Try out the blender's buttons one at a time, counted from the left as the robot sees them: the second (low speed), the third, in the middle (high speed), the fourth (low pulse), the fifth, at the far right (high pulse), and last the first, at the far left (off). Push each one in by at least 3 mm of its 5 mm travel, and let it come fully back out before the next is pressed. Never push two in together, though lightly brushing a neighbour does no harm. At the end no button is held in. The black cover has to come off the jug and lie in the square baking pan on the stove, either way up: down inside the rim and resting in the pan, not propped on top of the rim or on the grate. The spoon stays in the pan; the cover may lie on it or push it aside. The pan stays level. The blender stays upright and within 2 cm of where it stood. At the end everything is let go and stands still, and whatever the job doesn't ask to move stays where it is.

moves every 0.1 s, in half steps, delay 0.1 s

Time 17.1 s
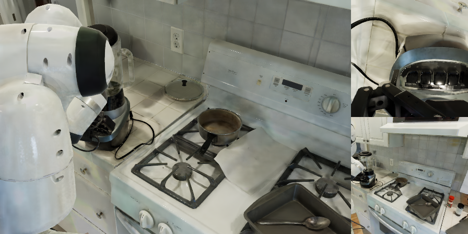C536 R432687483518589542405504531085e445560368

R491424465
R492404453
R497392444498498496500
R502388439496496497500
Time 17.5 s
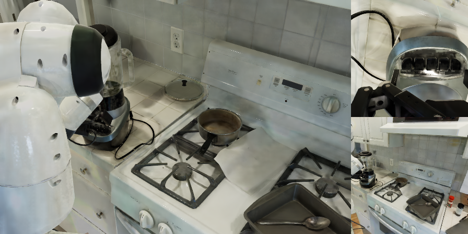C536 R429678483516589543405502531085e444557363

R507388443494494497500
R512392448493492495500
R510394452493490495500
R510398454492490497500
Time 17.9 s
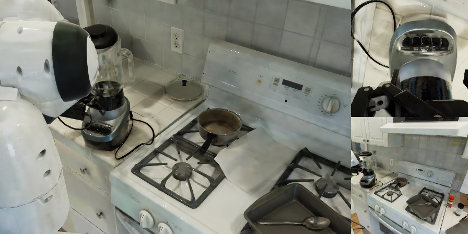C536 R429662482515589543404502529085e442553352

R507400457492488497500
R505400461490488497500
R500398466490486499500
R496398468490486499500
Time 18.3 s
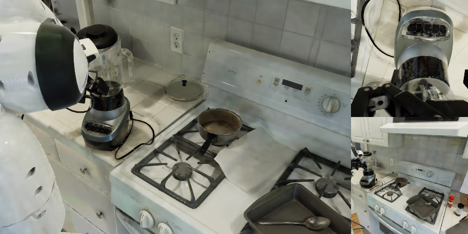C536 R431648480513590542403503524085e441551344

R492398471490486501500
R494398470490484501500
R492398471490484501500
R492400471490484501500
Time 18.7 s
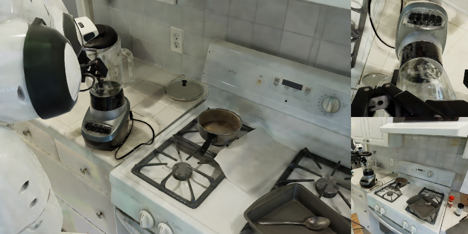C536 R431633480511590541402503519085e441550338

R491400473490484503500
R489402473490482503500
R489402475488482504500
R487402475489482505500
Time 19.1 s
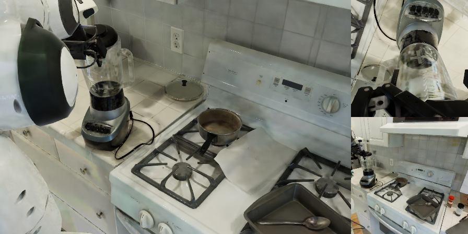C536 R431619480509591540401503514085e441550335

R486404486489482505500
R487404494491482505500
R490416515491482505500
R492430535491482505500
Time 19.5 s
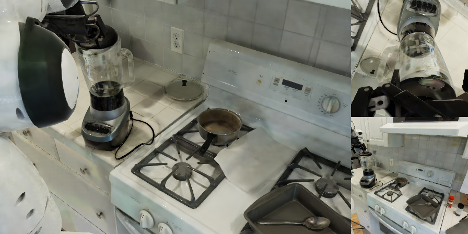C536 R432604481506592539400503509085e442550337

R495456559489484505500
R495476575489484507500
R497496585489484507500
R497506587491484507500
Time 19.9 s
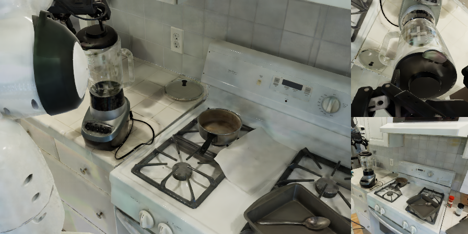C536 R435599491504593538400503505085e443552346

R491504560491488507500
R490510550493490505500
R489512538495490505500
R490512534495490505500
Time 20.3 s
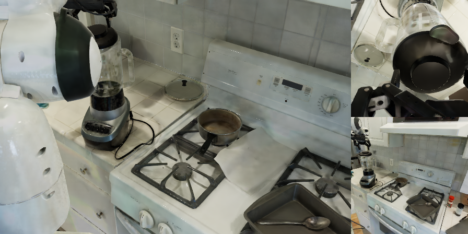C536 R436603502503593536400502503085e444555358

R488506520495492505500
R490508513497492504500
R489510505496492502500
R490510501496492502500
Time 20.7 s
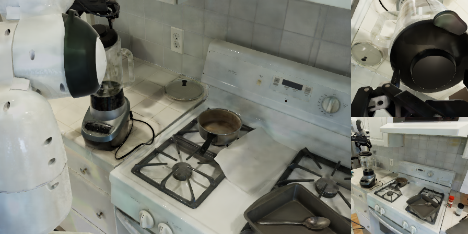C536 R436606506502594535400501503085e444557363

R490508501496492502500
R490506501498492502500
R490506501498492502500
R490506503500492502500
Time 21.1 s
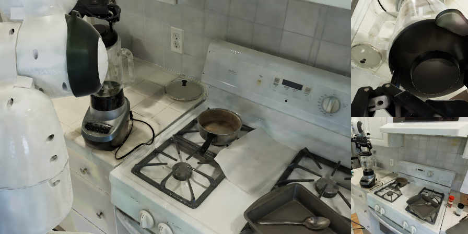C536 R436609507502594534400501503085e444558365

R490504503500492502500
R490500501500492502500
R490494499500492502500
R490492497500492502500
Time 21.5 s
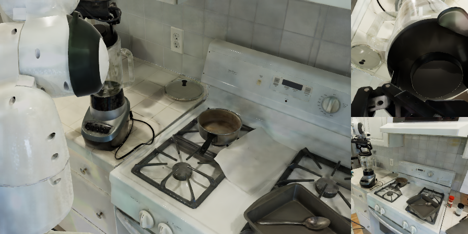C536 R436611508502594534400501502085e444558366

R491492495500492502500
R491492495500492502500
R491492493500492502500
R491492493500494502500
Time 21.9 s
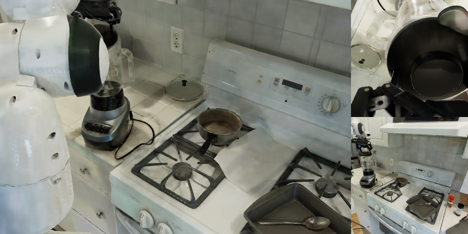C536 R436611509502594534400501501085e444559366

R491494493
R491494493
R493496493
R497496494
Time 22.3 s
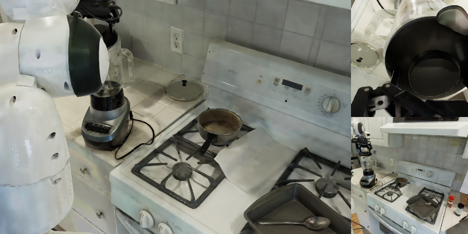C536 R435610509500594534400501499085e444558366

R499498494
R501500494
R501502494
R501502494
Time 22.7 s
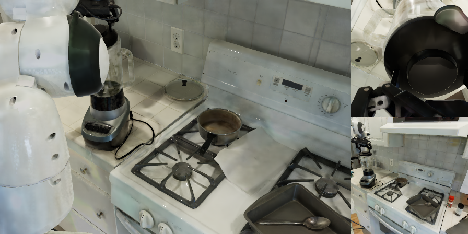C536 R435609509500594535400500499085e444558366

R501504494
R501504494
R499504494
R499502496
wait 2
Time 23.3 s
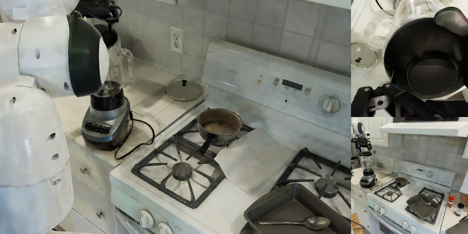C536 R435610508500594534400500499085e444558366

hold
R500500498500500500460
R500500500500500500460
R500500500500500500460
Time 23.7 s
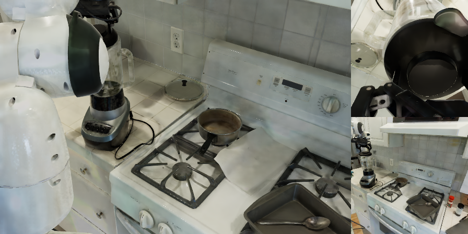C536 R435610508500594534400500499073e444558365

R500500500500500500460
R500506502500500500460
R500506502500500500460
R500506502500500500460
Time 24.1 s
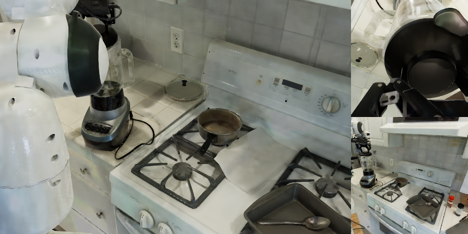C536 R435609508500594534400500499064e444558365

R500506502
R500506502
R500506502
R500506502
R500476502
R500446502
R504418498
R505390493
R517386474
